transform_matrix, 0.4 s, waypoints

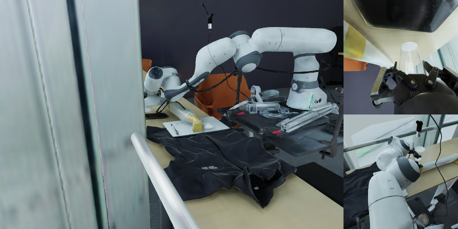R 706 -482 70, -3 -77 -64, 100 -4 0, 89. Camera 1060 985 534, -31 -88 -35, -94 33 0
matrix: 0.027 0.999 -0.026 0.706 0.639 -0.037 -0.768 -0.482 -0.769 0.005 -0.640 0.070; gripper: 0.089

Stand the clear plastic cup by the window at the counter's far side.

matrix: 0.016 1.000 -0.010 0.711 0.640 -0.018 -0.768 -0.481 -0.768 0.006 -0.640 0.066; gripper: 0.049
